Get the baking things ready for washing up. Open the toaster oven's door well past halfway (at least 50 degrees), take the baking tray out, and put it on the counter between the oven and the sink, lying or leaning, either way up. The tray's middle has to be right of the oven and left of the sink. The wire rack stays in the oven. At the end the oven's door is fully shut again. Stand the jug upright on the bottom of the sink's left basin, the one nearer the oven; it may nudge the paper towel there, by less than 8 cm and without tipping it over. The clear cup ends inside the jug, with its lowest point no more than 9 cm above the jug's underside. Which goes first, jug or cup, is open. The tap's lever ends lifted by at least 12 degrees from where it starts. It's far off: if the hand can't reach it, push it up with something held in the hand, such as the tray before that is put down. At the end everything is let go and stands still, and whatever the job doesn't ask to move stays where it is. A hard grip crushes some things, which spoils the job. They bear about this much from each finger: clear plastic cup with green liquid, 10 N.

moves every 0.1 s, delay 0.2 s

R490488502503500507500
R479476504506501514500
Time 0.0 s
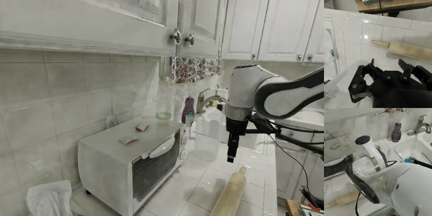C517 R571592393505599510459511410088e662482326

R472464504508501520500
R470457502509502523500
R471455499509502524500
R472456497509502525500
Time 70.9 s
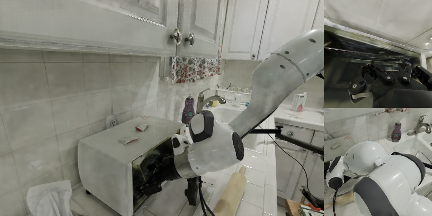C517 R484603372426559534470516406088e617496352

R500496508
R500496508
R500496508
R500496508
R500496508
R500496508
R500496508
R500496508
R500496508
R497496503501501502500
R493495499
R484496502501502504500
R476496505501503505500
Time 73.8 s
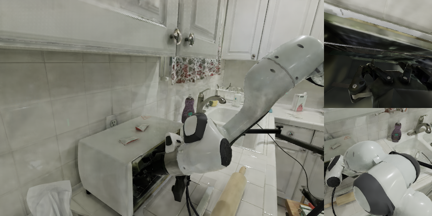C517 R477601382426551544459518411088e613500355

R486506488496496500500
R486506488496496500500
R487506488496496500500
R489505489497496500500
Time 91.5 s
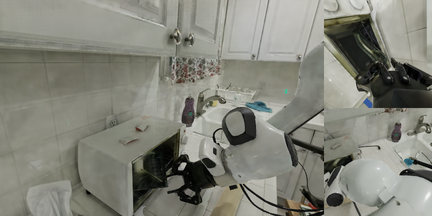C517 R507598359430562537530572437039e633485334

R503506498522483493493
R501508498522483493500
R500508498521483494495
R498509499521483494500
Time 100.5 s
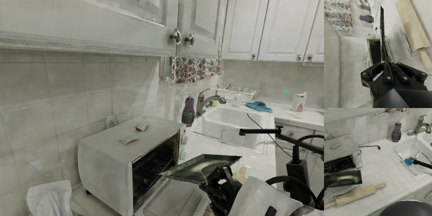C517 R527573334467538587513593465004e642484316

R497499500
R497499500
hold
hold
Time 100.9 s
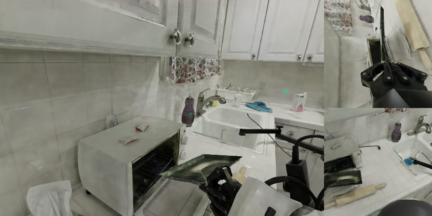C517 R527573334468538587514593465004e642484316

hold
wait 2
R507493512501502500496
R514487524502504501496
R520481535502506501496
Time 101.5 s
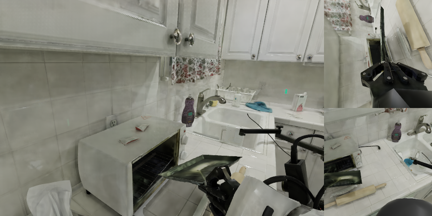C517 R526573334468538587514592464004e642484317

R521482531502506501496
R525481532502506501496
R527481533502505501496
R529480538502506501496
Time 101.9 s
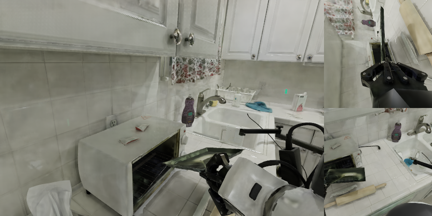C517 R529569342473537589511593465004e645484316

R525485532501504501496
R524485533501504501496
R525485534501504501496
R527484538501505501496
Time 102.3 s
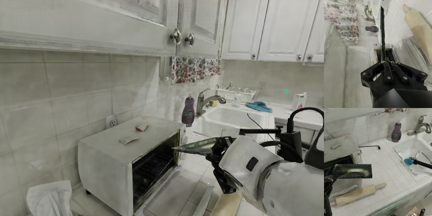C517 R535563351480534592509594467004e651484314

R522488531500504501496
R523487531500504501496
R523486533500504502496
R526484537500505502496
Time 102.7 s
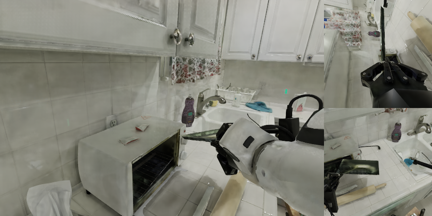C517 R541558361486532594507595469004e657484312

R522488530500504501496
R522488531500504501496
R522488532500504501496
R524487537500504501496
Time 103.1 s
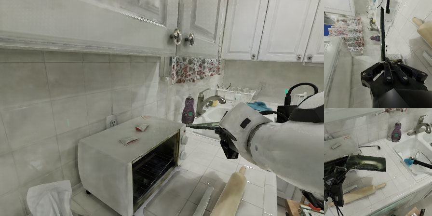C517 R546553371492530595504595470004e661484310

R520490530500503501496
R520489532501502501496
R520489534501502501496
R522487540502503501496
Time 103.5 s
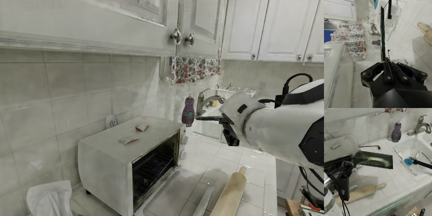C517 R552549380498530595502595470004e664485309

R517490533
R517491535502501501496
R517492536502501501496
R520491541502502501496
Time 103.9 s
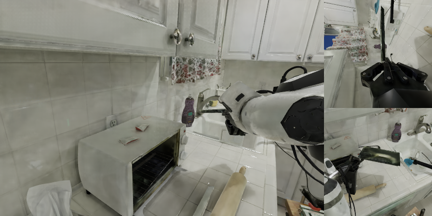C517 R557545390504529596500596471004e666485309

R516493533
R516494534501501501496
R517495536501500500496
R519494541501501500496
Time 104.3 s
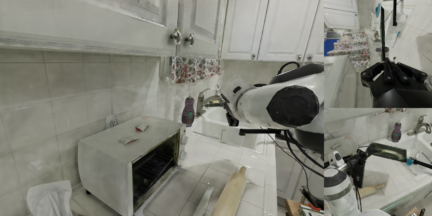C517 R562542401508528596498596472004e667485309

R515496534
R515498535501500501496
R514498536501499501496
R516498541501500500496
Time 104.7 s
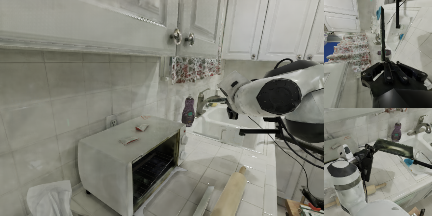C517 R567540412512527595497596473004e666485310

R513500533
R512502535500500500496
R510502537
R511501543500500500496
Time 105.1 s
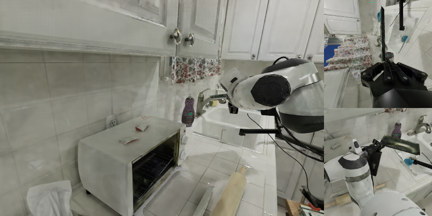C517 R573538422515526595497597474004e666485310

R508501536
R507501538500500501496
R506501540500500501496
R508500545500500501496
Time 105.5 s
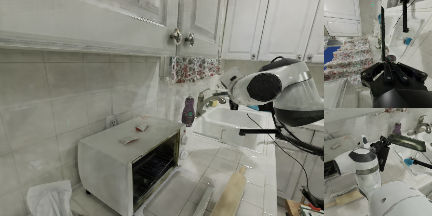C517 R578537433518525595496597475004e664484312

R505501537
R506502538499500502496
R506502540499500502496
R508501545500500501496
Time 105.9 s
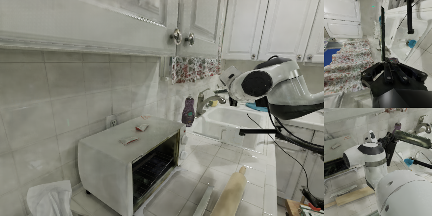C517 R582536444521525595496597475004e661483316

R505502538
R505504540500499501496
R505505541
R507505546
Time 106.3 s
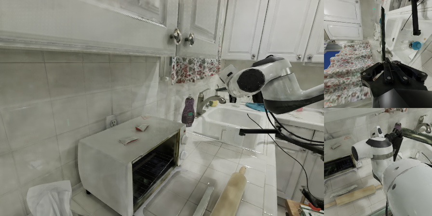C517 R587535455524524594496597476004e658483320

R505505538500498503496
R506507540500498503496
R505509541500497503496
R506510546501496503496
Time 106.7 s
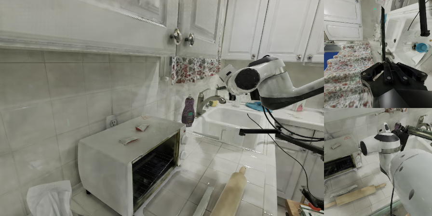C517 R591535466525524594496597476004e654482325

R504511538501496503496
R504513539501496504496
R503515540501495504496
R505516545501494504496
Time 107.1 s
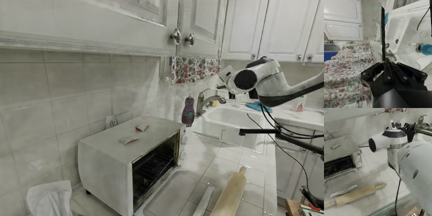C517 R595536477525523594498597477004e652482331

R503514537500495504496
R504517539500494504496
R503518540500493504496
R504520544501492504496
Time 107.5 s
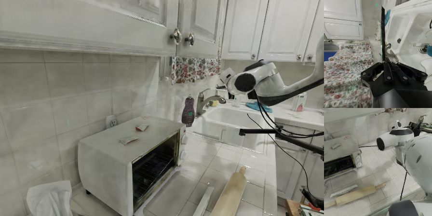C517 R599539488523521595498598478004e649483338

R503518536500493504496
R504520538500493504496
R503521539500492504496
R505522544500491505496
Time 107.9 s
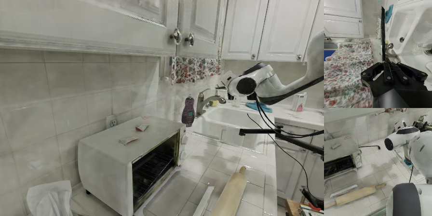C517 R602541499519519596500598480004e646485346

R504521536499492505496
R505522537499492505496
R504523539499492504496
R505524543499491504496
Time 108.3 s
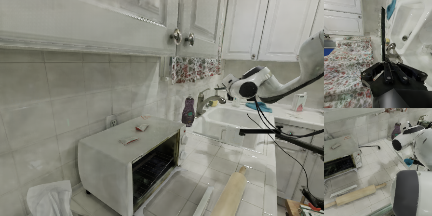C517 R605545510513517598501598483004e644487354

R504522535498493504496
R505524537498493505496
R506524539498492505496
R506525541498492505496
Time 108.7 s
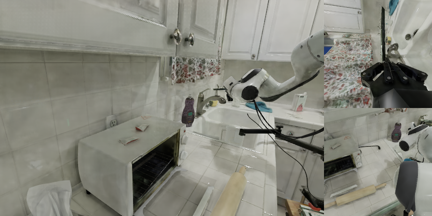C517 R608548520508515599503599485004e643491363

R507524535497493505496
R506524532497494505496
R504522528497494505496
R502520524497494505496
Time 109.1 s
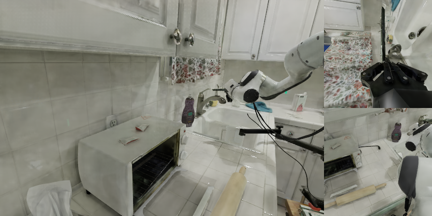C517 R611551531503512599504599487004e642496371

R502519521496495505496
R502519517496496505496
R502518514495496505496
R501518511495496505496
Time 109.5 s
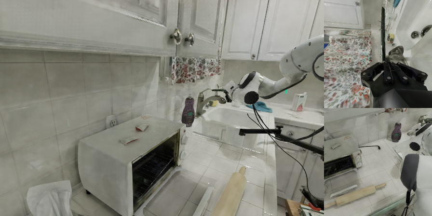C517 R612553538500511599504599489004e642500377

R501517509495496505496
R502517508496497505496
R503517508495497505496
R502517506495497505496
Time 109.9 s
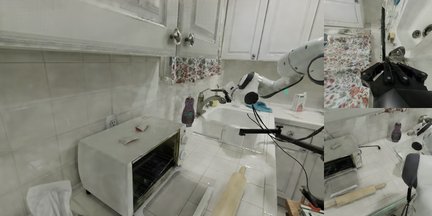C517 R613554542498511599505599490004e642503381

R502516503495498505496
R501515501495498505496
R500515499495498505496
R500514498495498505496
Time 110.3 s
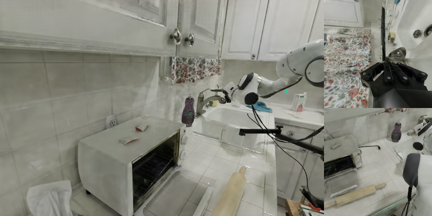C517 R613555544497510599505599490004e642504383

R501514497495498505496
R502512498496499504496
R502508499497499502496
R500504499
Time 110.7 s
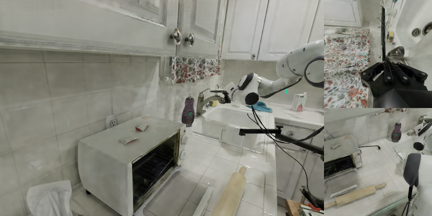C517 R613557544495512599502599488004e642505383

hold
hold
hold
hold
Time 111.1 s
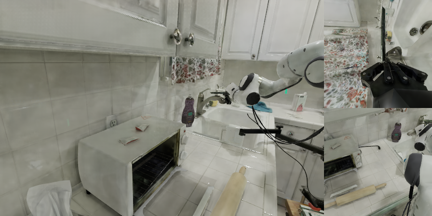C517 R614559544494515599501599485004e643505384

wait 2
R491501511504501500496
R481503522508501500496
R481503522509501500496
R477506527510501500496
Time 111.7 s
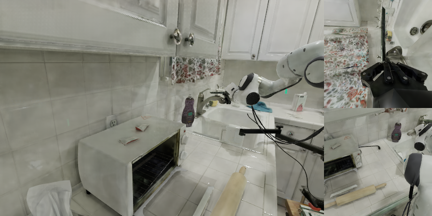C517 R613559544494514599501599486004e643506384

R475507529511501501496
R476504531511501501496
R476502531510501501496
R478499529508501500496
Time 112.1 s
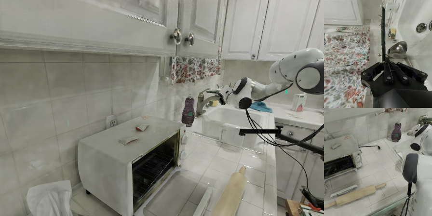C517 R606560551494506600500600494004e640512389

R480496527507501500496
R482493526506502500496
R483493525505502500496
R483493525504502499496
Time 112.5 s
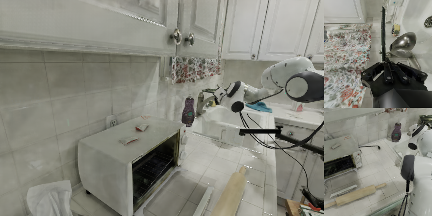C517 R600561558493500600499600500004e637520395

R481489525505502498496
R484486520505501498496
R488485515504501498496
R491486510504501499496
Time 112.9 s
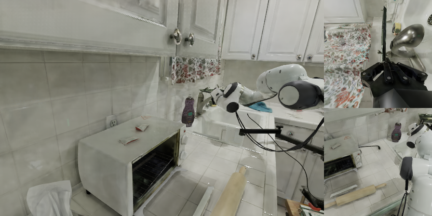C517 R596562563494498600498600501004e636528399

R493486506503501499496
R504484494501501498496
R515481482499501498496
R517481480
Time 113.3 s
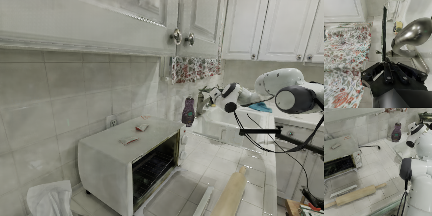C517 R595562565494497600498600502004e635532400

R524481471497501498496e502449472
R528485466496501499496e504446468
R529490463495501500496
R523497467495501500496
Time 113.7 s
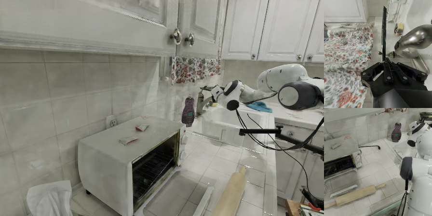C517 R598558563494498600500600502004e636527398

R521503468495501500496
R518506469495501500496
R517507471495501500496
R516505473496501500496
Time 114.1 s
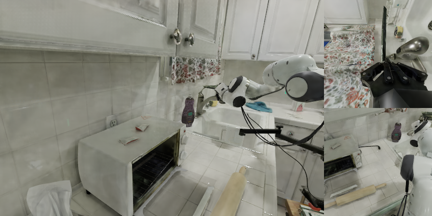C517 R603554558494500600501600500004e637518393

R515503475496501501496
R514503476497500501496
R513503477497500501496
R514504478497500500496
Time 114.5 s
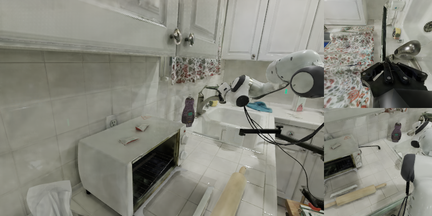C517 R606554554494502600501600498004e638514390

R513504479497501500496
R512504482497501500496
R510504484
R508505485
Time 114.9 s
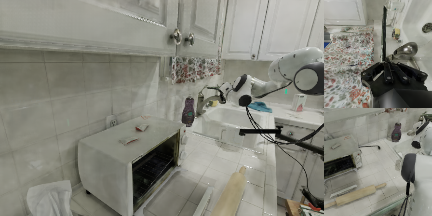C517 R608553552494503600501600497004e639511388

R508505486
R507506487
R507506488
R505508490
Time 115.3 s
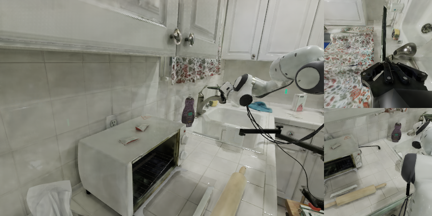C517 R608553551494504600501600496004e639510387

R502509493
R500508496
R498505499
R498502501
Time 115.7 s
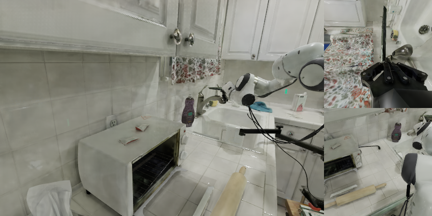C517 R610554548495506600500600495004e640507385

R499499503
R500498503
R500498503
R500498503
